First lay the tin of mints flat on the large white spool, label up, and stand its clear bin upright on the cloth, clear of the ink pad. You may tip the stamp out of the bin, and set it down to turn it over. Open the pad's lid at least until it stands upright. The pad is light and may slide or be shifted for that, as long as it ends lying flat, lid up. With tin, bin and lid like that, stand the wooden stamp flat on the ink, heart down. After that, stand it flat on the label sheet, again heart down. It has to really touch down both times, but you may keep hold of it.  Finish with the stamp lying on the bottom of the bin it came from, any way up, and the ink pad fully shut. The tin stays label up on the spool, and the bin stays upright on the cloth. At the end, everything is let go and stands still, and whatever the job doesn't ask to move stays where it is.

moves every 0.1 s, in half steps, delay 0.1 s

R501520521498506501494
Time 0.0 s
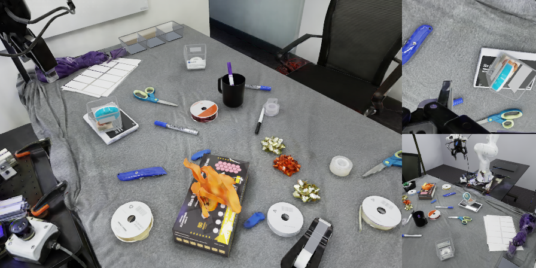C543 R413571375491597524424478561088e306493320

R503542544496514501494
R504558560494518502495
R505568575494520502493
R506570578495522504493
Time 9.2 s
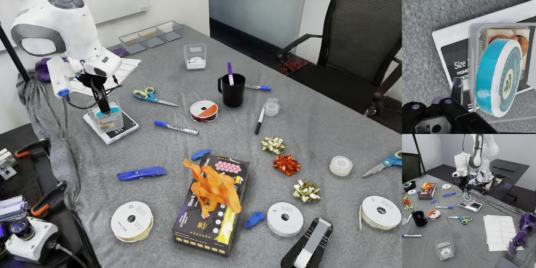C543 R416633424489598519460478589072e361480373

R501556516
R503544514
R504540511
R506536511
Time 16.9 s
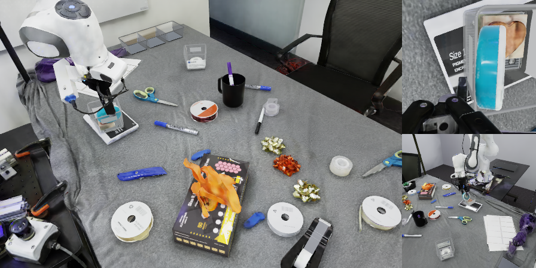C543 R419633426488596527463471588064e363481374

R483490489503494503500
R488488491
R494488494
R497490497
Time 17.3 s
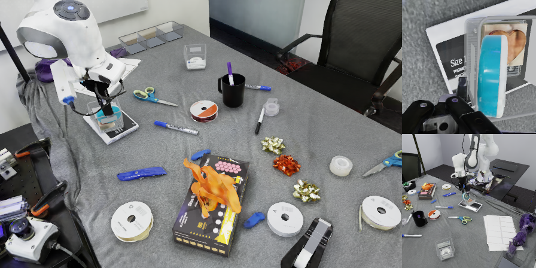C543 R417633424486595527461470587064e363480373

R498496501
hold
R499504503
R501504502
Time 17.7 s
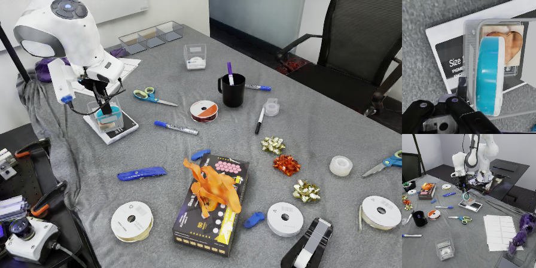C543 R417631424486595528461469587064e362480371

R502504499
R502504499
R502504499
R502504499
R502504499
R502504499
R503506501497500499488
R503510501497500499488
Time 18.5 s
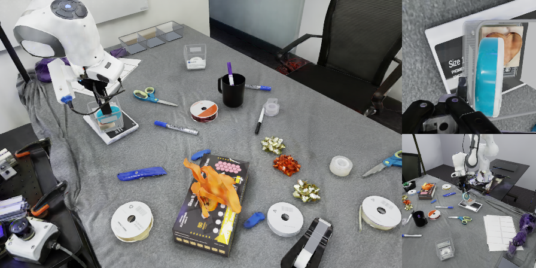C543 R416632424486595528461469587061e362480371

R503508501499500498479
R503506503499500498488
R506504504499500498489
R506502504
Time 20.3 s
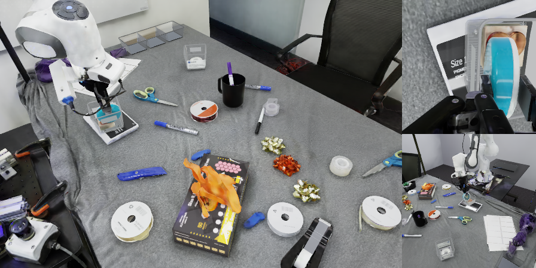C543 R417633424487595527461470587027e362480373

hold
hold
R499500498500500500472
R499500498500500500472
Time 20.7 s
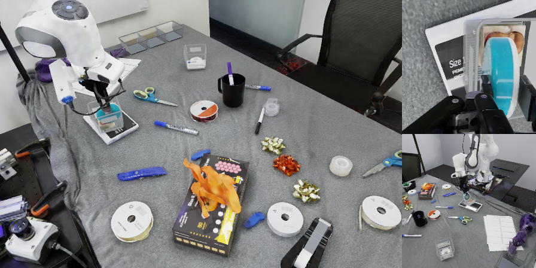C543 R417633425487595527461470587026e362480373

R499500498500500500475
R499500498500500500477
R499500498500500500477
R499500498500500500477
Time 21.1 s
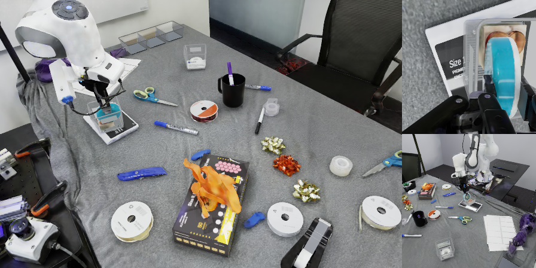C543 R417633425487595527461470587023e362480372

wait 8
R499450498
R499402498
R505374479507502502490
R504358456514504504490
R508398425519506506490
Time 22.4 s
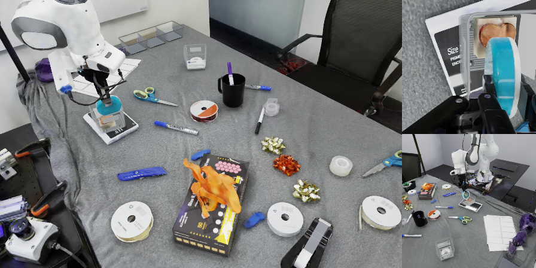C543 R419624425488595527462470588023e358478366

R511444403519508506490
R512484394519508506490
R503500418515504505490
R506506426517504507490
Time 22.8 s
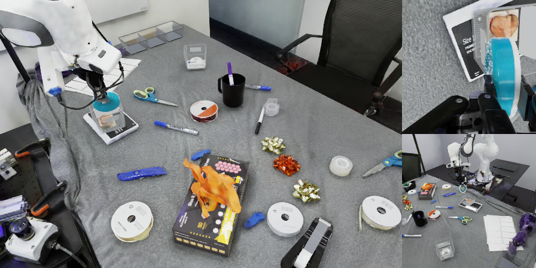C543 R423615412488592537468462587023e351476353

R511504428519504506490
R519504421523506505490
R517504435518504504490
R521506431518504504490
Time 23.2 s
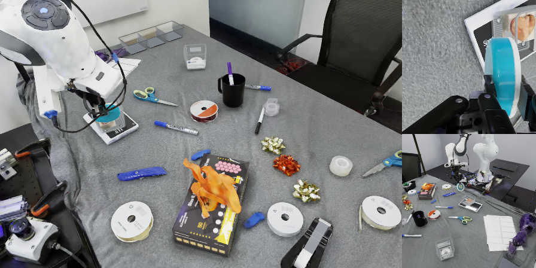C543 R426617401489589545473454585023e352476350

R522508429521504505490
R529510420523506505490
R529508433518504504490
R535508431518504504490
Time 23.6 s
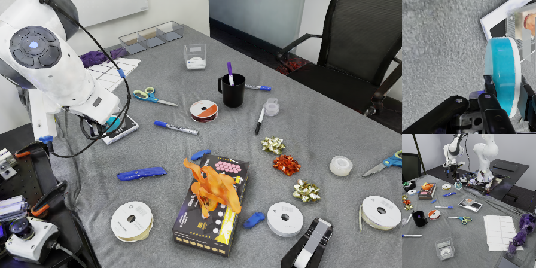C543 R428620388490583554479445581023e356477349

R537510430518504504490
R542512420521506505490
R535512431516504503490
R538514425516504503490
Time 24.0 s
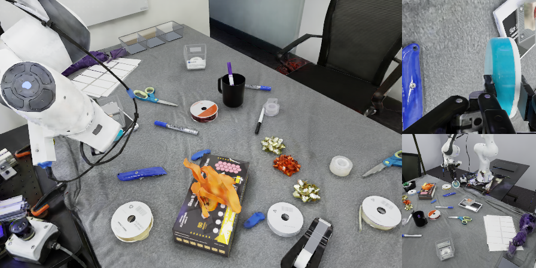C543 R432621379491579561484439577023e361478351

R537514424518504504490
R541514416521506505490
R534514427518504504490
R534516422518504504490
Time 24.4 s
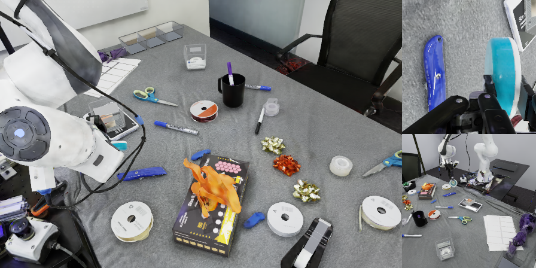C543 R436623369493573568489432572023e371481354

R534518422518504504490
R538518415520506504490
R534516427518504502490
R532518423518506504490
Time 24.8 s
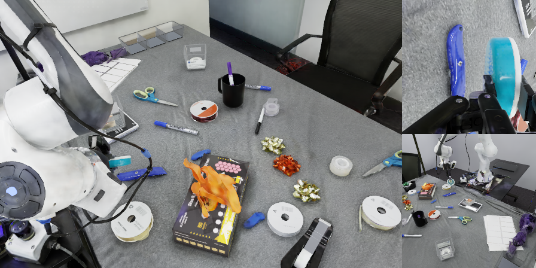C543 R440625356495567574494426567023e384488355

R534518422521506505490
R536518415523506505490
R531516430520504504490
R527532438518504502490
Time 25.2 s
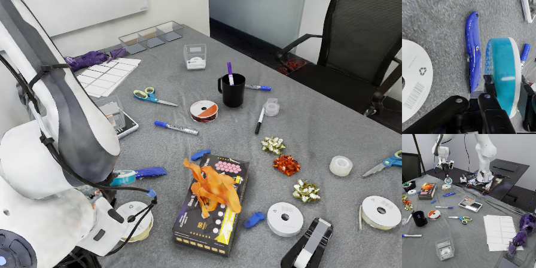C543 R444627346498562579498421562023e394494353

R523540450518502502490
R522544459516500503490
R516536467516500503490
R512534479511498502490
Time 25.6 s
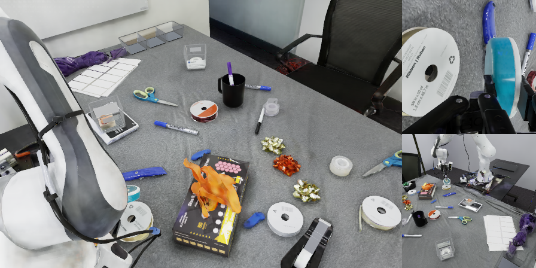C543 R447634338500557582501418557023e403503348

R509528488511498500490
R507524495508498499490
R506518498508498499490
R506514498508498497490
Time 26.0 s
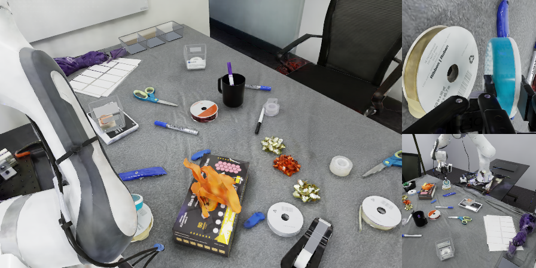C543 R448638337499556583502417556023e407508347

R505512496508498497490
R503512497508498497490
R502514495508498497490
R502510495508500499490
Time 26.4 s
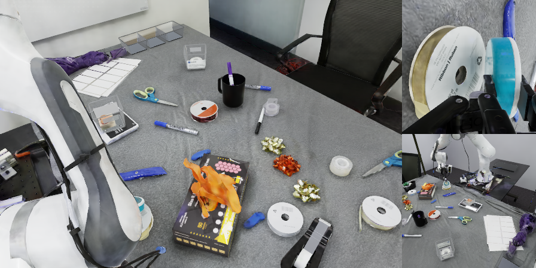C543 R448641337499556583501417556023e409511346

R502504495508500499490
R503498497508500497490
R503496497506500498490
R503496497506498498490
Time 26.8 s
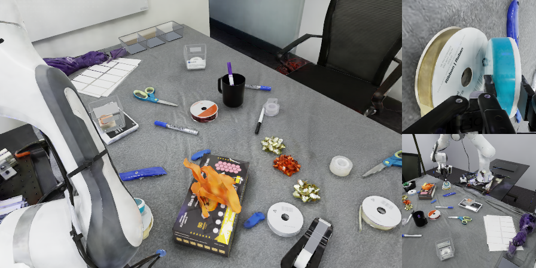C543 R448642337499556583502417556023e409512345

R503496497506500498490
R503496497506500498490
R499496498
R497496499
hold
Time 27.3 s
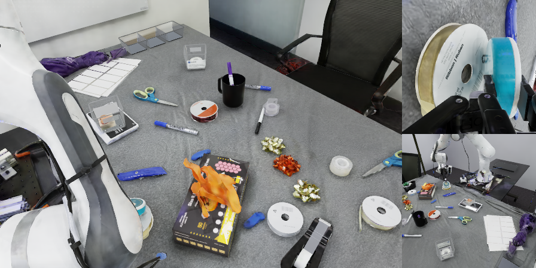C543 R448642336500554584501416554023e409512344

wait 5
R498504501
R498508501
R498508501
R498506501
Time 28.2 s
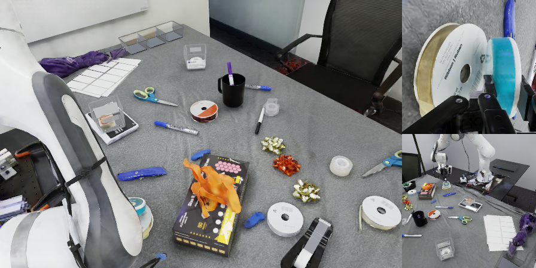C543 R448642337500553585501415553023e410513344

R499506498500498500540
R499504498500498500540
R499502498500498500540
R499502498500500500540
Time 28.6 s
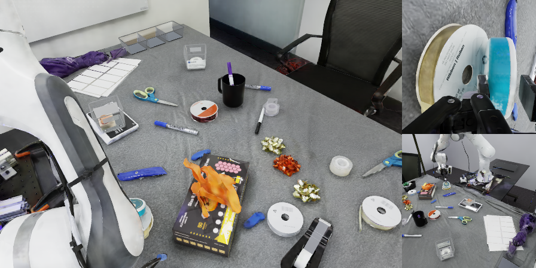C543 R448643336499553585501415553042e410513344

R497500499500500500540
R497500499500500500532
R498500501500500500522
R498500501500500500513
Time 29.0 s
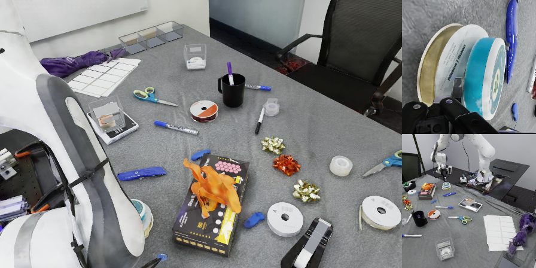C543 R448643336499553585501415553076e410513344

R498500501
R498500501
R498500501
R498500501
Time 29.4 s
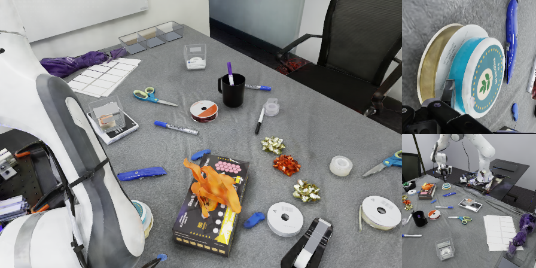C543 R448643336499553585501415553084e410513344

R498500501
R498500501
R498500501
hold
R499456479
R499414460
R498376477498504507500
R501350502496508512500
R497378547493512523493
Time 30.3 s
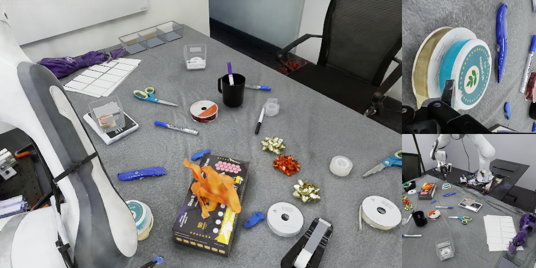C543 R447635332497554584501416554084e407509343

R486416587492516532493
R479454598490514533495
R474486602487514536496
R471498599485516537500
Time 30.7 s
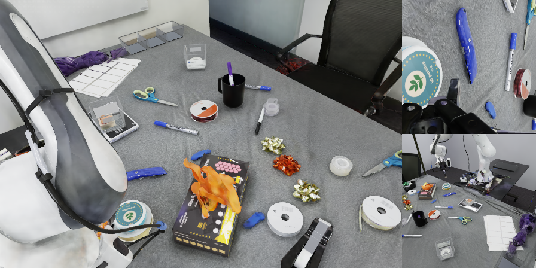C543 R446622343493555583517418555077e397497349

R475498585487516534500
R475496585487518534496
R477492586485520537500
R480492577486518532500
